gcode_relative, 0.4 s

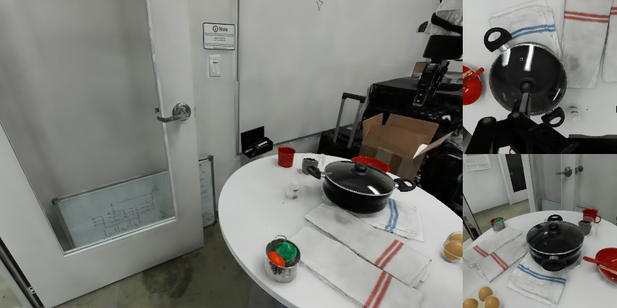R 521 -62 429, 0 0 -100, -9 100 0, 84. Camera 329 711 578, 72 -52 -45, -58 -81 1

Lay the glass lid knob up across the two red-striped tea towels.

G91 G1 X34.3 Y-19.4 Z-44.9
